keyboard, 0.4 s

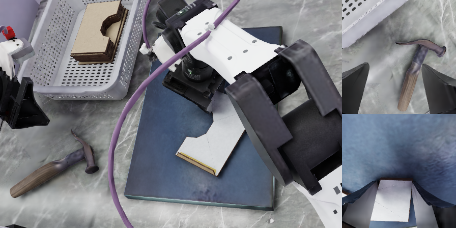R -123 675 402, -26 96 11, 53 4 84, 50. L -479 584 386, 46 84 29, 69 -13 -71, 76. Camera 717, -26 84 47, 95 30 0

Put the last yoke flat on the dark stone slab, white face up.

R> f4 x42 L> a4 f28 s35 k1 e6 l1 x1
